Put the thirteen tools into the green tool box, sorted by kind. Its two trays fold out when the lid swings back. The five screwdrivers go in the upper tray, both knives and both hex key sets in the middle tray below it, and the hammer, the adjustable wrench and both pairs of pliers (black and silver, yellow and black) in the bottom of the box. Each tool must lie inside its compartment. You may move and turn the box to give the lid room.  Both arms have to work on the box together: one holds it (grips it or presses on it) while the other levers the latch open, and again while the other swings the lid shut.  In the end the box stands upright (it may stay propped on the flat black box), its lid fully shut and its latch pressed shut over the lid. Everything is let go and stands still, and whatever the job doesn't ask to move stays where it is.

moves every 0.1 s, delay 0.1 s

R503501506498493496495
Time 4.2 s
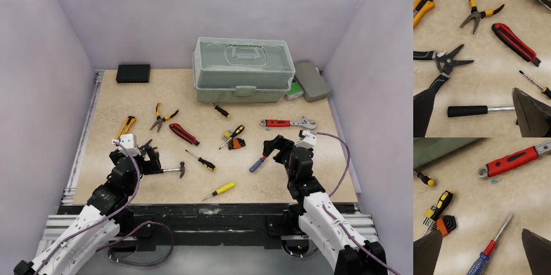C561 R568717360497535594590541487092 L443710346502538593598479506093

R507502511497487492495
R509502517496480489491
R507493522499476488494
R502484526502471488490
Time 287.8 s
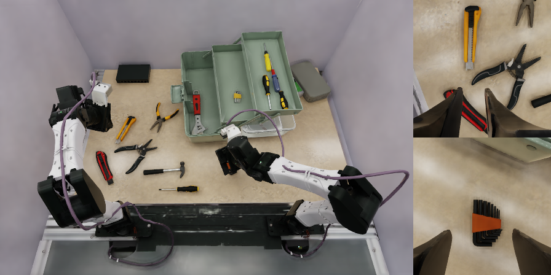C561 R523726348465572560587501549070 L408701372516577562597500475028

R506527503500502500500
R506536502
R503536501
R496525504
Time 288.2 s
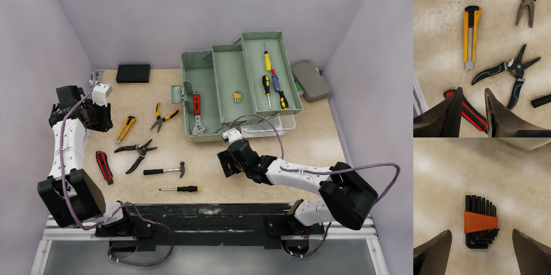C561 R526737347468575559588500547070 L408701372516577562597500475028

R493518507504500504500
R493513506504500504500
R494511505503500503500
R495504504503500502500
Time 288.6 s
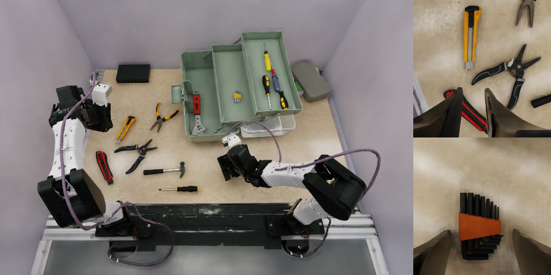C561 R525742349467572561588501548070 L408701372516577562597500475028

R497503501
R501504498
R501504497
R501504497499500499460
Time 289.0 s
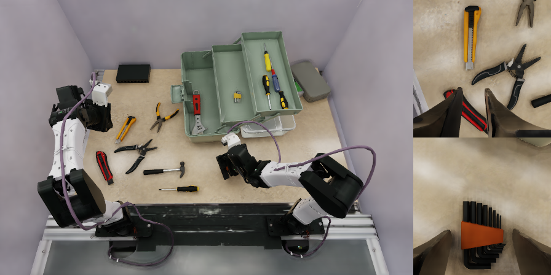C561 R524742350465571562588501548070 L408701372516577562597500475028

R502504497499500499460
R502504497499500499460
R501504497498500499460
R502504497498500499460
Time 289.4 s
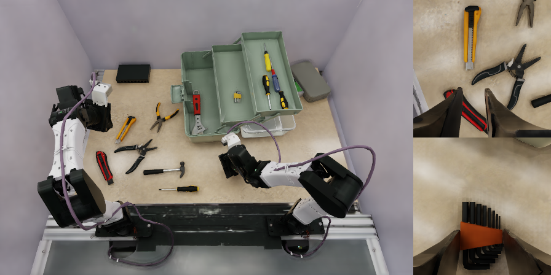C561 R524742350465570562588501548048 L408701372516577562597500475028

R502504496498500499460
R502485496
R502466496
R504444494502504499490
R501424497507506500490
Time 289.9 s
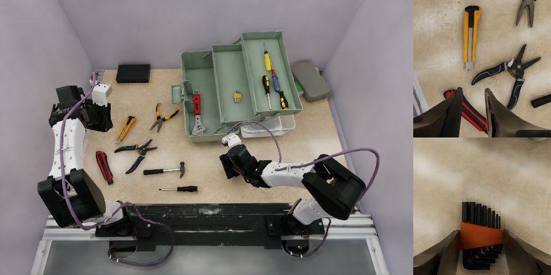C561 R526739348468574559588499548048 L408701372516577562597500475028

R499411502512510502490
R502411503514513501490
R510416506513517499490
R514418508513519499490
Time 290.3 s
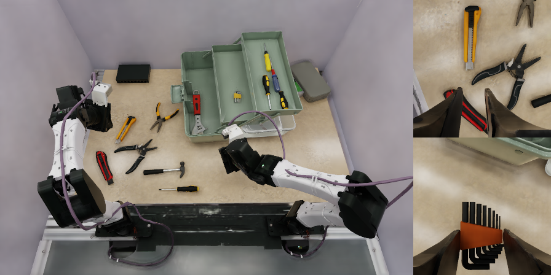C561 R523716347470566569591497542048 L408701372516577562597500475028

R517417515512522499490
R518415520513524501490
R519420530511527501490
R520431538509529501490
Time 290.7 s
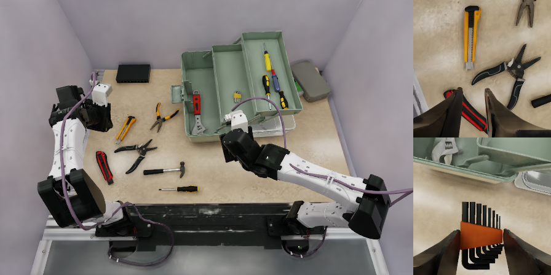C561 R524693352482559579597495526048 L408701372516577562597500475028

R521452544504528499490
R524467548502527499490
R523475542501523500490
R519483541500521500490
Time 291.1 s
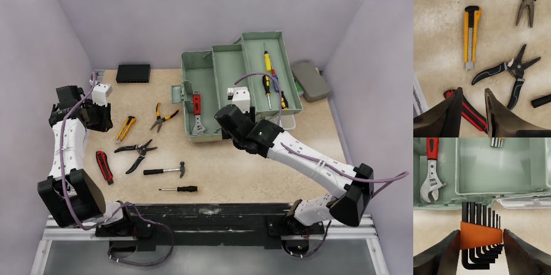C561 R527685366503560580600493502048 L408701372516577562597500475028

R516486541500519501490
R515489542500519501490
R514489531502515501490
R513489525502512501490
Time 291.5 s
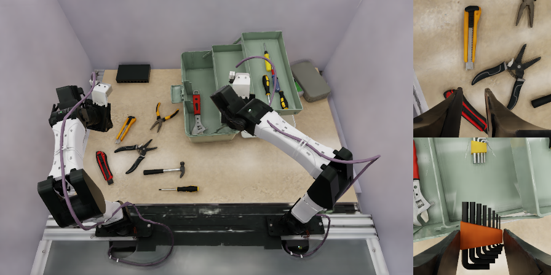C561 R528688378516564575599491487048 L408701372516577562597500475028

R512487520503510501490
R511485523503510502490
R510487522503509502490
R510488518503508501490
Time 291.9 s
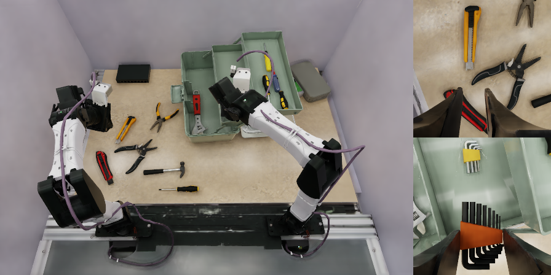C561 R530689383521566572598490481048 L408701372516577562597500475028

R508487514503507501490
R507485513504506501490
R507484514504506502490
R509484514504506502490
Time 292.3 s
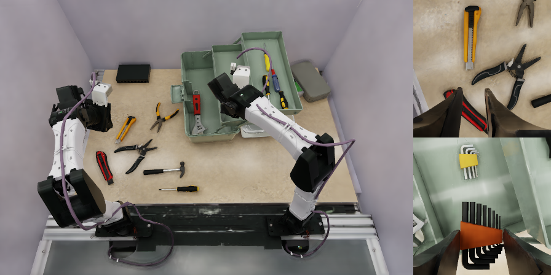C561 R530691386524568570597489478048 L408701372516577562597500475028

R509484514504506501490
R508484510504505501490
R506483507504504501490
R506482505505503501490
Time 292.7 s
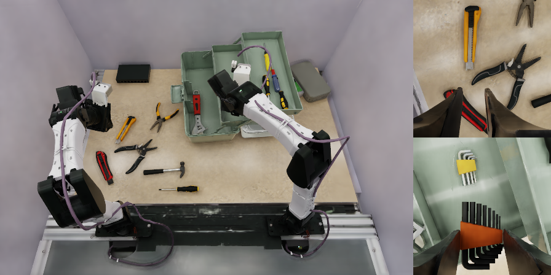C561 R531692388526568568596488475048 L408701372516577562597500475028

R506481505505503502490
R506480506506503502490
R506480506506503502490
R505482505505502502490
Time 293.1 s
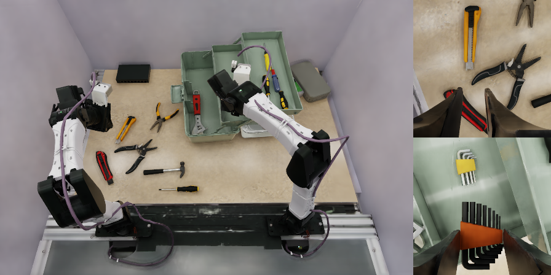C561 R531691388526568569596489475048 L408701372516577562597500475028

R505485503504502501490
R504489501503501500490
R503491500
R503493499
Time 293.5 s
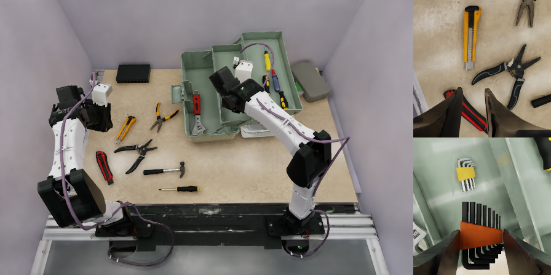C561 R531689389526567570596491473048 L408701372516577562597500475028

R502494499
R502494498
R501495499
R501497499
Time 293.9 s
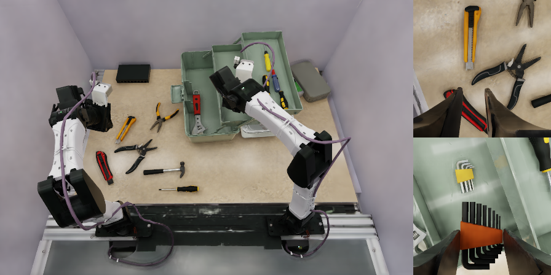C561 R532688389526566571596491473048 L408701372516577562597500475028

hold
R499502500
R499502500
R499502500
R499502500
R499502500
R499502500
R499502500
R499502500
R501515504500501500490
R504528507
R503543509
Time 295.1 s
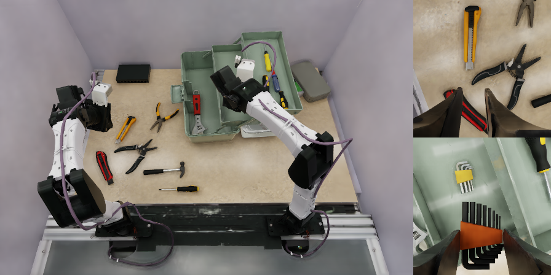C561 R532689389526565571596492472048 L408701372516577562597500475028

R503551509
R498542510
R495532510503500502490
R494526510503500502490
